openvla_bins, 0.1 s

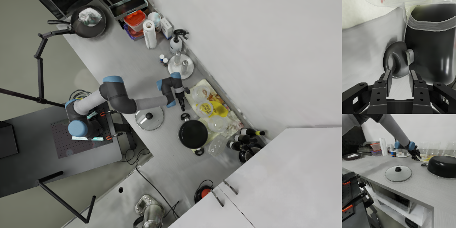R 98 -46 1423, 22 86 45, 15 43 -89, 27. Camera 1473, 1 -10 -100

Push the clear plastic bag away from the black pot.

133 136 118 137 132 131 0
